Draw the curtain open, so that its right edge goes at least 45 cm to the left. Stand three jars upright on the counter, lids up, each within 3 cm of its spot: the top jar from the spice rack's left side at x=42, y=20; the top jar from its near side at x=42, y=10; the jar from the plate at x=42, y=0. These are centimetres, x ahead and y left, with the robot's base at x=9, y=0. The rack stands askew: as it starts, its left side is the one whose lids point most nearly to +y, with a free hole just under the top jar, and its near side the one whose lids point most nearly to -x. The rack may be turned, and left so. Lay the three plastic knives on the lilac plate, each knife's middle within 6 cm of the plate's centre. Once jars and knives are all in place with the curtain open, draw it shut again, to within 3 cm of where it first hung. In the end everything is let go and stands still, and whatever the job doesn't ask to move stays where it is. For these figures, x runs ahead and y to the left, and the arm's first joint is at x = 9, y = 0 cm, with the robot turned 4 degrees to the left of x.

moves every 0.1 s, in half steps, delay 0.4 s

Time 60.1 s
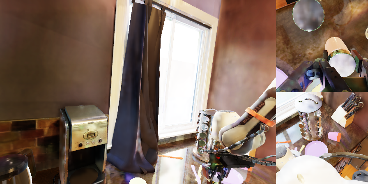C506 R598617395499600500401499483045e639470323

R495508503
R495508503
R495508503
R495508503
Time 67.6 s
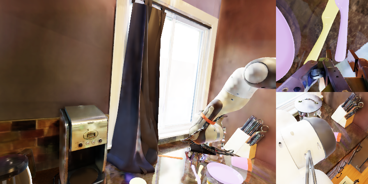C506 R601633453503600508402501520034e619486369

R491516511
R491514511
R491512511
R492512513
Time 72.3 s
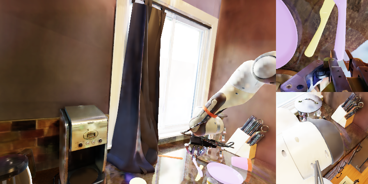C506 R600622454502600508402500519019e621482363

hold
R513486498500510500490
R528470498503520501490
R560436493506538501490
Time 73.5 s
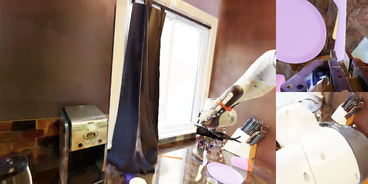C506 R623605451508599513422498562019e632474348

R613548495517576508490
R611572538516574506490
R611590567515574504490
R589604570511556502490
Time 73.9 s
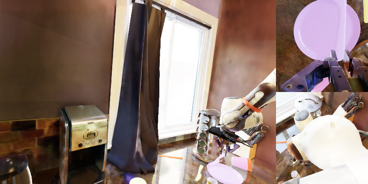C506 R642603437512598514453493588019e641471336

R564610565510540500490
R535598551507522500490
R519582538504512499490
R510558529504506499490
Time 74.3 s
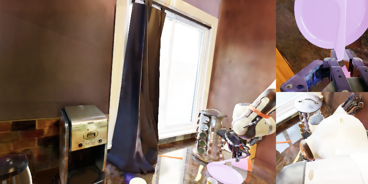C506 R658612440514598515489486598019e641473343

R505538525506504501490
R504524524506502501490
R502514521506502501490
R504510519506502501490
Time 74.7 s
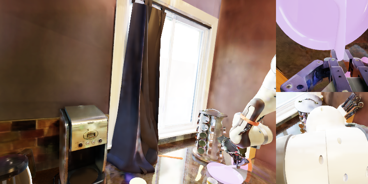C506 R662624443516598514497486599019e637477357

R502508518504502502490
R502508518
R501510516
R503510515
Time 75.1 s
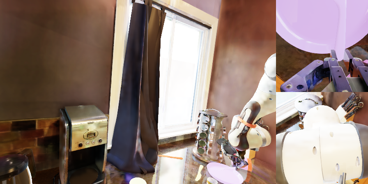C506 R662626444517597514498486599019e636479360

R504508509
R503506505
hold
hold
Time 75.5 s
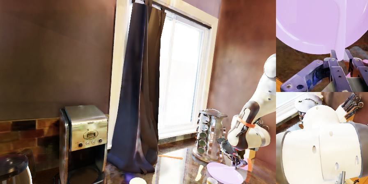C506 R662626445516597516500484599019e636479361

hold
R499496498
R499496498
hold
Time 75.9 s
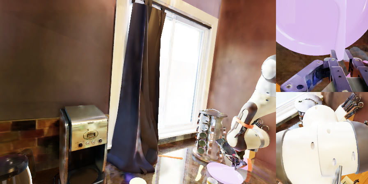C506 R663627446516597516499484599019e636480363

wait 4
R499496498501500502516
R499496498501500502516
R499498498501500502516
R498498497500500500508
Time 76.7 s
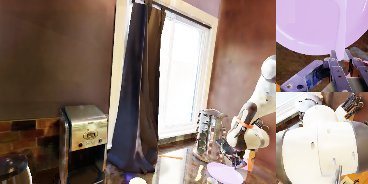C506 R663627446516597516498484599019e636480363

hold
R498500497
R498500497
R498500497
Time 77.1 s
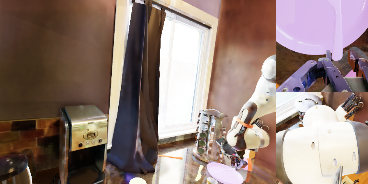C506 R663627446516597516499484599035e636480363

R498500497
R498500497
hold
R499482498
R500464500
R494442499500498500500
R488426493497494499500
R457430491493480500500
R432438489489468502500
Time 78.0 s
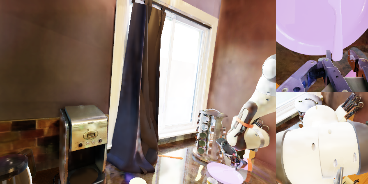C506 R662626447516597517498483599035e636479360

R394450487485450503500
R367458487481438504500
R350470489479432505500
R345480492479428505500
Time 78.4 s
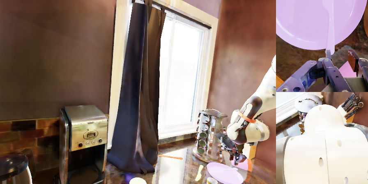C506 R657616447514598517491484598035e637475353

R351502498479428505500
R359520502479428505500
R376544507479434505500
R391564511479438502500
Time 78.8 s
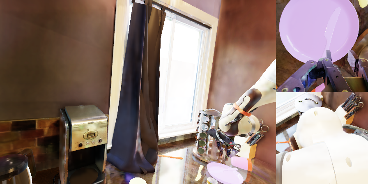C506 R635611445507599512458492590035e635473347

R422566517483454500500
R445562518487466499500
R469544519490480500500
R486528519493490500500
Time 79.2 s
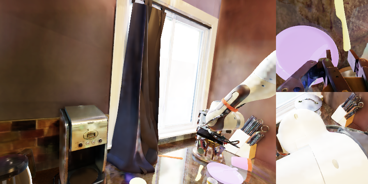C506 R614613443500600506429496570035e631474349

R495518518494496499500
R497512514
R498512511
R498512511
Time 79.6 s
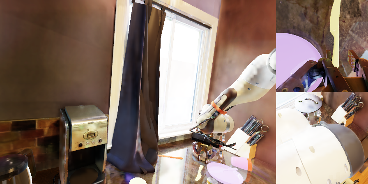C506 R607619443500600502420499559035e626477355

R498512511
R498510508
R499508506
hold
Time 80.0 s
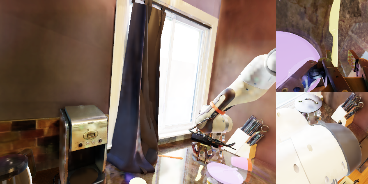C506 R607619444500600501419500559035e626477356

hold
R501496497
R501496497
R501496497
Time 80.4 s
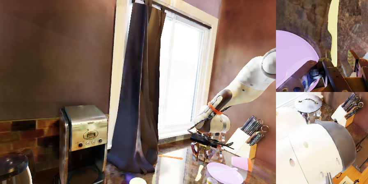C506 R607621445501600499419501559035e625479358

R501496497
R501496497
R501496497
R501496497
R501496497
R501512497
R501528497
R502546499
R501556502
R502562506
R501550509
R502544511
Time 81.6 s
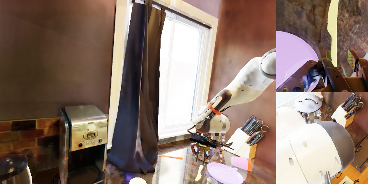C506 R607622445500600498419501559035e624479360

R502538513
R502534513
R502530513
R502530513
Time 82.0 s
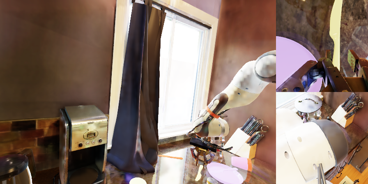C506 R607628444500600497419502559035e623481363

R500532514
R501528516
R501528516
R501528516
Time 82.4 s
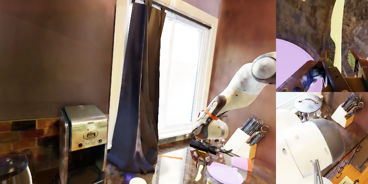C506 R607630443500600497419502559035e622482364

R501524516
R501520516
R501518516
R501516516
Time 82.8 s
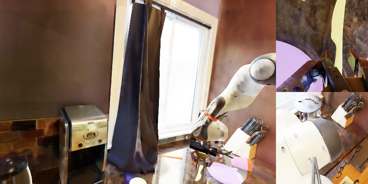C506 R607632443500600497419502559035e621483365

R501514512
R500510507
R499506506
hold
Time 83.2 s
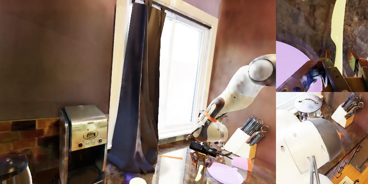C506 R607634444500600499419501559035e621484366

hold
hold
hold
hold
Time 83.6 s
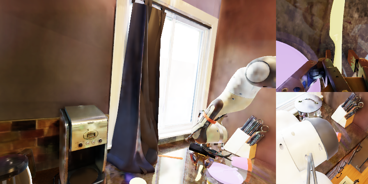C506 R607635445501600500419501559035e620485368

R501500497500500500465
R501500497500500500465
R502500496500500500469
R504500495498500501478
R503502493498500501486
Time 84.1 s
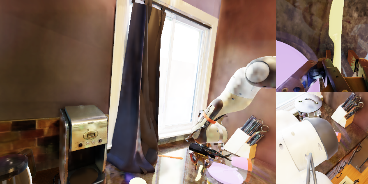C506 R607635446500600500419501559032e620485368

R503502493498500501486
R503500493500500500486
R503502493
R503502493
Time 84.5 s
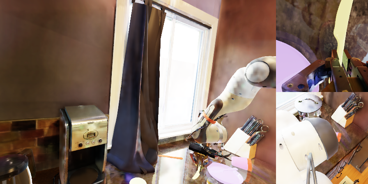C506 R607635446500600500419500559014e620485368

R503502493
R503500493
R503488493
R503474493
R501448494
R502422496
R502414499
R501416497
R501438494
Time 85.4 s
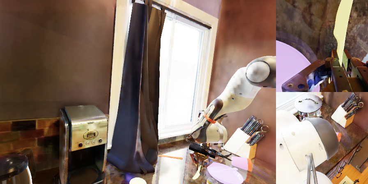C506 R607634445500600500419500559014e621484367

R500458493
R500472493
R501478494
R502480496
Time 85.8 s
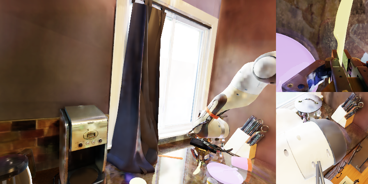C506 R607626446498600501419498559014e623481363

R502478499
R500478500
R498482501
R498490501
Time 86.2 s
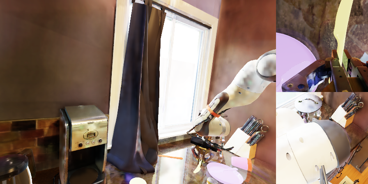C506 R607625445499600500419499558014e624480361

hold
hold
R501506502
R501506502
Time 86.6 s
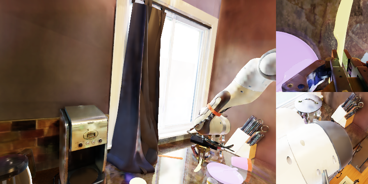C506 R607622445500600500419500559014e624479359

R501504502
R501504502
R501504502
R501504502
R499504503
R499504503
R499504503
R499502503
R499502503
R498500504
R499500506
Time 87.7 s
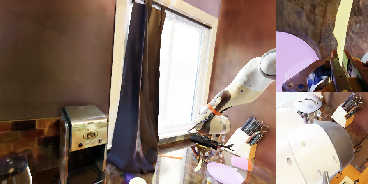C506 R607622445500600500419500559014e624479359

R516490501500508500490
R535480498502518499490
R574456484502538496490
R603434466502552496490
R617422437502562496490
R617416413503568498490
